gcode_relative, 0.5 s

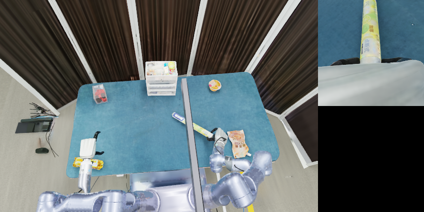R 348 -287 70, 40 53 -75, 71 -70 -12, 36, tips -3 92 116, -15 123 138, -22 84 85, -38 77 76, -54 79 68. L 325 376 197, 47 -42 -78, 87 7 48, 103, tips -5 65 140, 3 155 141, 19 82 84, 32 76 70, 49 80 63. Camera -8 56 1256, 45 -3 -89, -9 -100 -1

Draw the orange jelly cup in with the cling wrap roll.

T1 G91 G1 X9.5 Y-61.7 Z9.6 A-0.5 B2.1 C-11.8 S0.0
